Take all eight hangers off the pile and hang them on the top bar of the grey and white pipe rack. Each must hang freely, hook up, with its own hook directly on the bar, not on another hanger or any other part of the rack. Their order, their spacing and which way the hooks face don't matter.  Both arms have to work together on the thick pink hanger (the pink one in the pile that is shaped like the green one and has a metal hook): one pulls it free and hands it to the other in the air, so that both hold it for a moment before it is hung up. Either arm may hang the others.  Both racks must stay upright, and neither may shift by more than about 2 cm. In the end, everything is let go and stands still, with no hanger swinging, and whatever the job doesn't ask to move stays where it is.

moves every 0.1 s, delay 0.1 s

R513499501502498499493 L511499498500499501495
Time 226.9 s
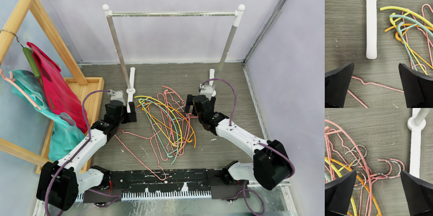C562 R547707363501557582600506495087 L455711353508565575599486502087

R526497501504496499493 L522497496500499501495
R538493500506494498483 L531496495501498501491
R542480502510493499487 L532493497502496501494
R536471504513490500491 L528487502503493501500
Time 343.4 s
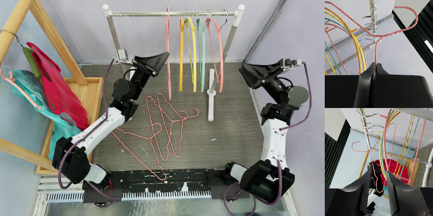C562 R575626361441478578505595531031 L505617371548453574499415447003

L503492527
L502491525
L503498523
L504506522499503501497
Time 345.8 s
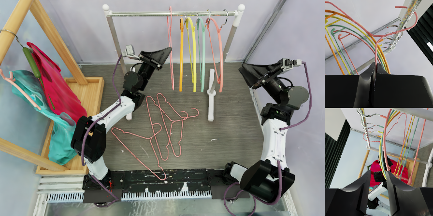C562 R575626361441478578505595531031 L508628387547452574498416446003

L500507501
L500503500
hold
hold
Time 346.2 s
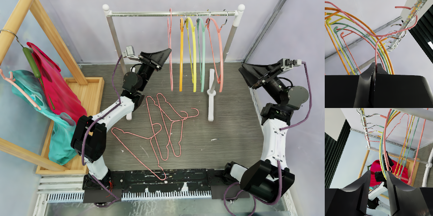C562 R575626361441478578505595531031 L508631388548453574498415447003

hold
hold
L499499500501499500529
L499499500501499500529
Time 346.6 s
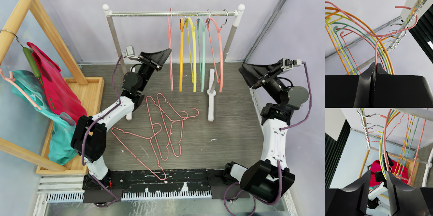C562 R575626361441478578505595531031 L508631388548453574498415447005

L500499500501500500525
hold
hold
L500502501
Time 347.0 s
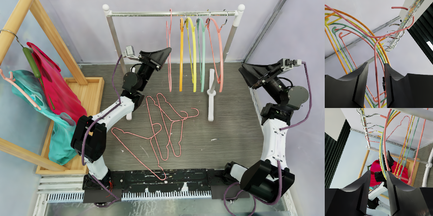C562 R575626361441478578505595531031 L507630387548452574498416446031

hold
L493504497
L486507494
L480508490
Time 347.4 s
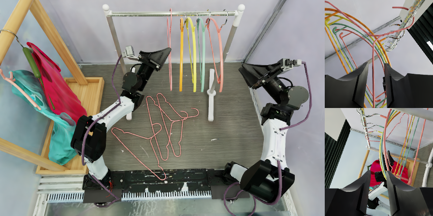C562 R575626361441478578505595531031 L507632388548453574499415447031

L475500485
L470492474503500500500
L467489465504500502500
L471496461503500508500
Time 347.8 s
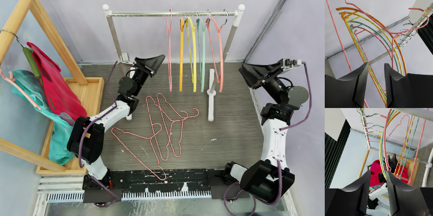C562 R575626361441478578505595531031 L500641387549460577503412452031

L476505461502500512500
L484510468501499514500
L491524471498499518500
L495533474496498522500
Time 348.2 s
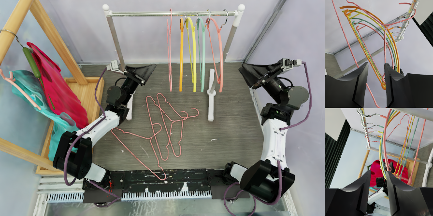C562 R575626361441478578505595531031 L492642376551463577510413451031

L497532479496498520500
L500533478496497521500
L504536477496497522500
L505533480495497520500
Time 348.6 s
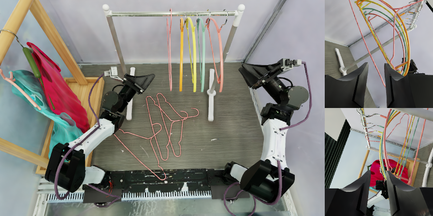C562 R575626361441478578505595531031 L490651369555475580526414455031

L508535480495496521500
L508537481495495523500
L505535485495495520500
L506539484495494521500
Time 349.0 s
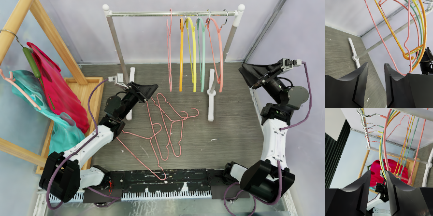C562 R575626361441478578505595531031 L494661362559489580541418459031

L507540485495493522500
L506535486496493520500
L509536484496494521500
L507537486496492523500
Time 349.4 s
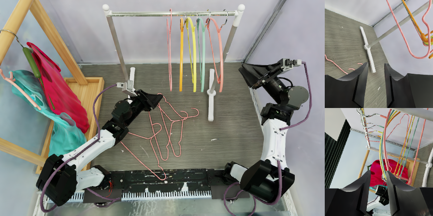C562 R575626361441478578505595531031 L499672356558505581557426464031

L505532488497493520500
L509535486496493522500
L508537489496492523500
L507534492496492521500
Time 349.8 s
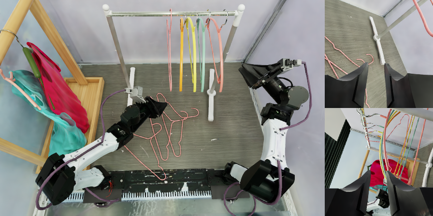C562 R575626361441478578505595531031 L503680352555517582568434468031

L512534491496493522496
L513528493498492522500
L513519494500492519500
L515522492499493520500
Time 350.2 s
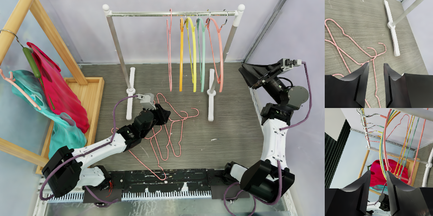C562 R575626361441478578505595531031 L508693347548533581581447474028

L513525493499492521500
L511520495499492519500
L514523493499493520500
L514524492499493520500
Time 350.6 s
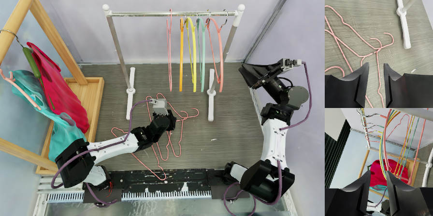C562 R575626361441478578505595531031 L515703343540544581589461477028

L509515496500493515500
L510516494499493515500
L509516494499492515500
L508508497500493512500
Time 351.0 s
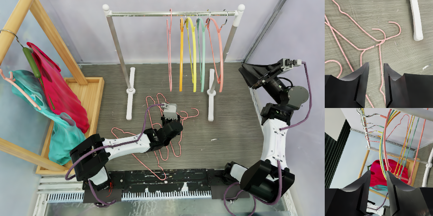C562 R575626361441478578505595531031 L520711341531552580595475480028

L508510494500494512500
L504510494500494512500
L507509496500493512500
L508509495500494511500
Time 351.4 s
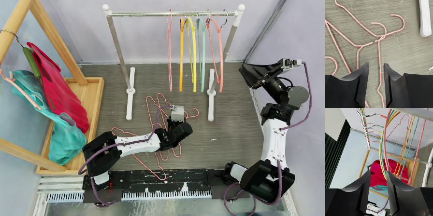C562 R575626361441478578505595531031 L525716339524557579597484482028

L504508495501494511500
L498502497502494508500
L498499499502495507500
L498498499502495506500
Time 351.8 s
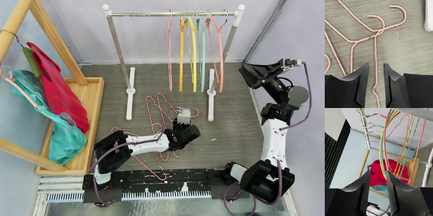C562 R575626361441478578505595531031 L528720337518561577598491484028

L501498499503495506500
L502499498503496507500
L501500497503496507500
L500498498503496507500
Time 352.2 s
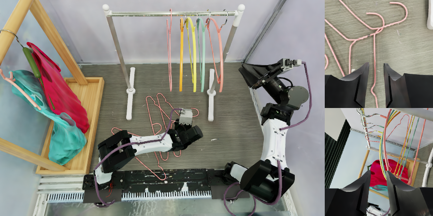C562 R575626361441478578505595531031 L529722337515562577599495485028

L498495500503496505500
L496493501503496504500
L495492501504496503500
L496492501504496503500
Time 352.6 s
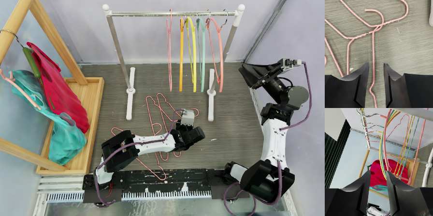C562 R575626361441478578505595531031 L530724336513563576599497485028

L497491501504497503500
L498492501504497502500
L497495501503498502500
L497499501
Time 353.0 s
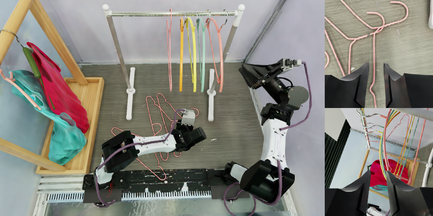C562 R575626361441478578505595531031 L530722336511561578599499487028

L498500501
hold
hold
hold
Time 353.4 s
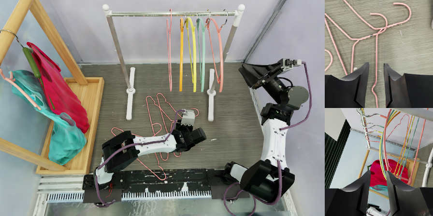C562 R575626361441478578505595531031 L529721337509560579599501488028

hold
L501509500
L501517500
L501521500
L499523500
L497522499
L497520499
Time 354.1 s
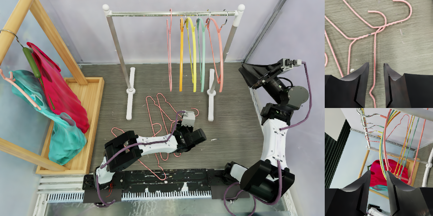C562 R575626361441478578505595531031 L530725337509560579599501488028

L498517499
L497517499
L497517499
L496517499
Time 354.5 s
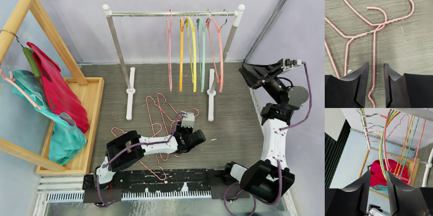C562 R575626361441478578505595531031 L530729337509560579599500488028

L496516499
L496513498
L496510499
L496508499
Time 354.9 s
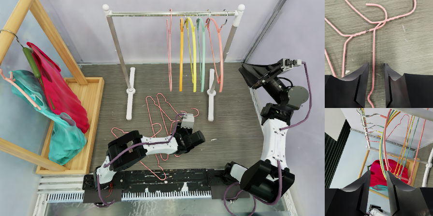C562 R575626361441478578505595531031 L530731337509560579599500488028

L495508498
L495508498
L495508498
L496507498
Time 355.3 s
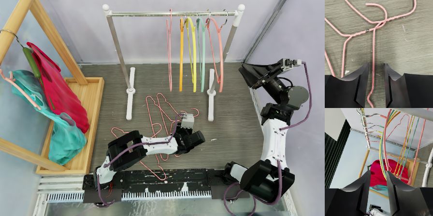C562 R575626361441478578505595531031 L530732337509560579599500488028

L498504500
hold
hold
hold
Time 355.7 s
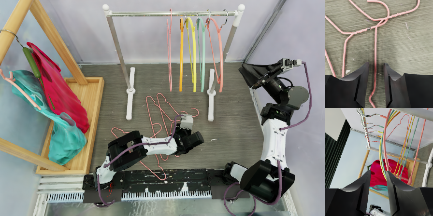C562 R575626361441478578505595531031 L529733337509560579599500488028

hold
hold
L500501499499501501472
L500501499499501500472
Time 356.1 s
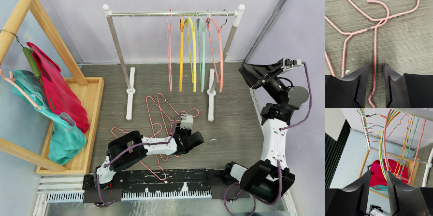C562 R575626361441478578505595531031 L529733337509560579599500488023

L500501499499501501483
hold
hold
hold
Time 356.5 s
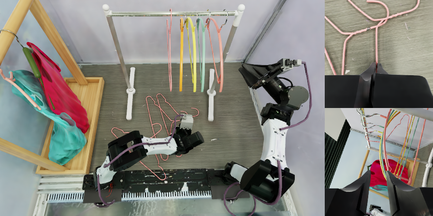C562 R575626361441478578505595531031 L529733337510560579599500488003

L500493499
L500486499
L500477499
L500469499
L500458499
L501447500
L503438502502500496498
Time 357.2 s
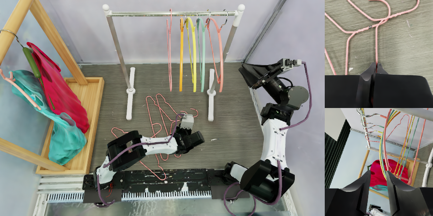C562 R575626361441478578505595531031 L528731336508563578599504487003

L504434503503499495498
L502447503503499496497
L500462502502499497498
L498475502
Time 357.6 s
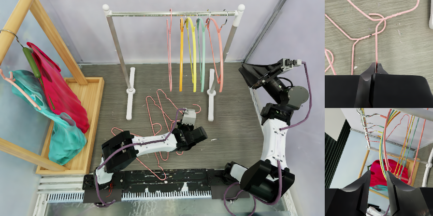C562 R575626361441478578505595531031 L529719336509562578599501487003

L498479502
L501478502502499497498
L503477503503499496498
L503478503503499496497
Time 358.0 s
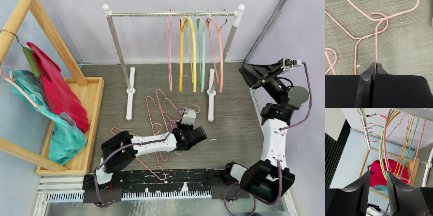C562 R575626361441478578505595531031 L528718336508563577599504487003

L503480503503499496497
L501488503502499497498
L500496502
L499502501
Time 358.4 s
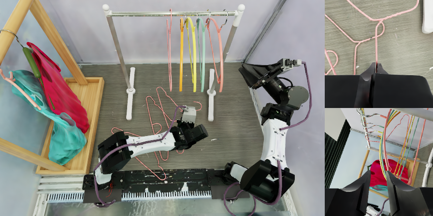C562 R575626361441478578505595531031 L529712336511561578599499487003

L499504501
L499504501
L499504501
L499504501
L499504501
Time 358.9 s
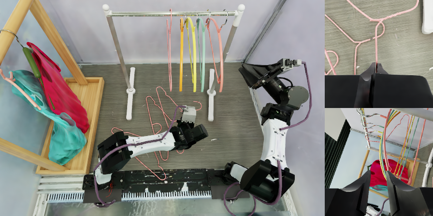C562 R575626361441478578505595531031 L529712336510561579599499488003

L499504501
L500504500
L500504500
L490503499501501496497
L480502499502502491497
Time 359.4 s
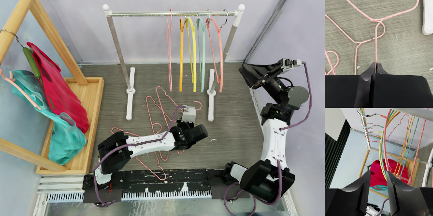C562 R575626361441478578505595531031 L529712337510560579599499488003

L470500497503504487497
L471488499504505482497
L477478502505506475497
L480477501505508472497
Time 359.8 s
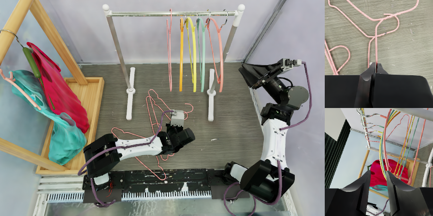C562 R575626361441478578505595531031 L517716335513558580599494488003

L476481499506510471497
L475481499506511470497
L488481499505510476497
L491475500506511475497
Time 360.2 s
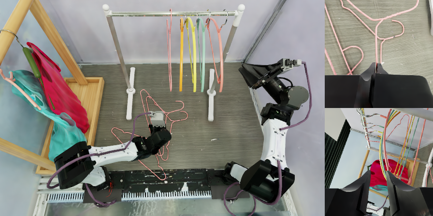C562 R575626361441478578505595531031 L501713335528548583595471485003

L490472499507513473497
L478474497507514471497
L473470498508513470497
L481462498510515469497
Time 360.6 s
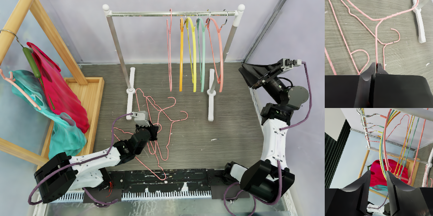C562 R575626361441478578505595531031 L493710336538538584587454482003

L486459496511517469497
L488457496511518469497
L490454495510519469497
L494447494511520469497
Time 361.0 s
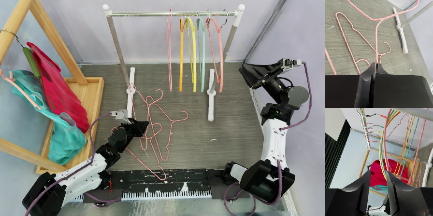C562 R575626361441478578505595531031 L481701339546520586572435476003

L498442494511521469497
L501434496512520469497
L503428498513520470497
L510421500513520471497
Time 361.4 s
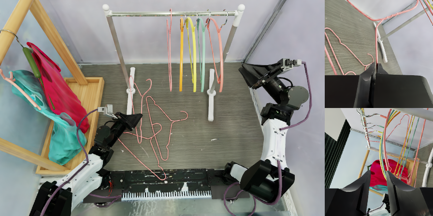C562 R575626361441478578505595531031 L475689344554500584551420468003

L514408504515519472497
L515421498515516479497
L516423498514514482497
L517429500511512484497
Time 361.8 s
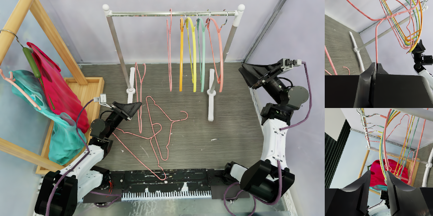C562 R575626361441478578505595531031 L476670349558480579527414458003

L521428507509511486497
L522428509509510487497
L523436506507509489497
L521446507505507490497
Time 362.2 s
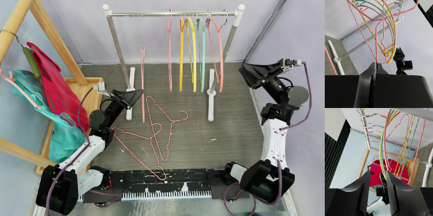C562 R575626361441478578505595531031 L481650353559466573513414450003

L520457507503506493497
L518465508501505495497
L517471507501504496497
L516473505501504497497
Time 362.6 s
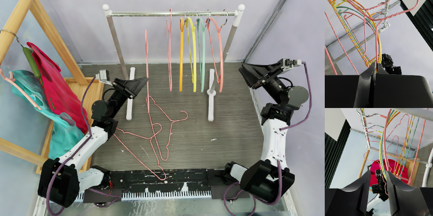C562 R575626361441478578505595531031 L486636357558458570505416446003

L516475504501504497497
L516475504501504498497
L516475504501504498497
L517475504501505498497
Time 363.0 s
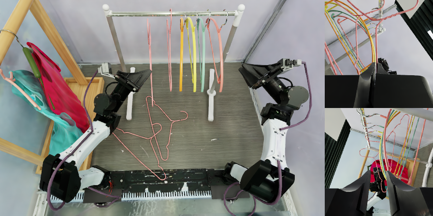C562 R575626361441478578505595531031 L489629360556456570502416446003

L513483502501505499497
L510490499501504500497
L507497496501504501497
L506497495501504501497
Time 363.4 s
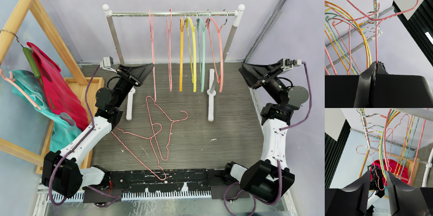C562 R575626361441478578505595531031 L491624363556455570500416446003

L506496494502505501497
L506495493502505501497
L506495493502504500497
L505496494502504500497
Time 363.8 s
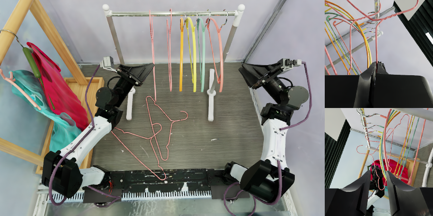C562 R575626361441478578505595531031 L492624363556456570500415447003

L505499495502503501497
L503499497
L501498498
L500497498
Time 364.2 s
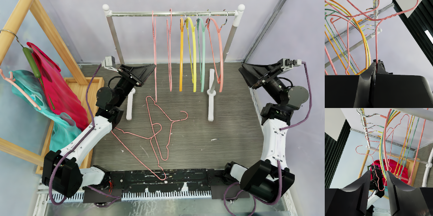C562 R575626361441478578505595531031 L493624362558456568499416446003

L499497499
L499498499
L499498499
L499498499
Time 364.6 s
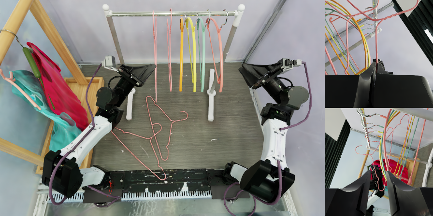C562 R575626361441478578505595531031 L493624362559456568499416446003

hold
hold
hold
hold
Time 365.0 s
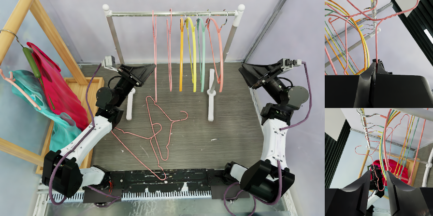C562 R575626361441478578505595531031 L493623361559455567498416445003

hold
L501499510
L503498519
L505497528
L506499532
L505500531
L503499531
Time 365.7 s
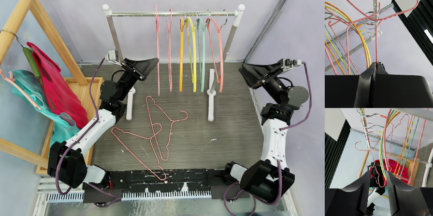C562 R575626361441478578505595531031 L496622370559455567499417445003

L502504527
L501510525
L500519519
L498522515
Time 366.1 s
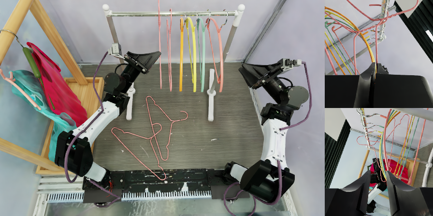C562 R575626361441478578505595531031 L498624377558455567499417445003

L497515508
L496515504
L496518503
L496523504497500500497
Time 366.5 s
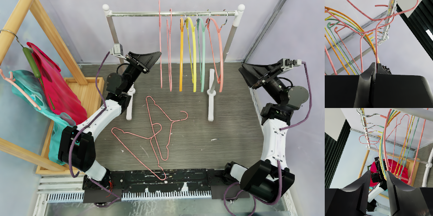C562 R575626361441478578505595531031 L498625378558453566499418442003

L497527506495500501497
L497527507494500501497
L497525507495500501497
L497525508495500501497
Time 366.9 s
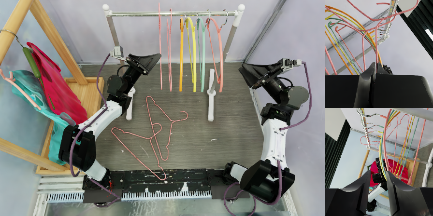C562 R575626361441478578505595531031 L498628378558452566499418442003

L497526509495500501497
L497524508495500501497
L496521507495500501497
L496518506495500501497
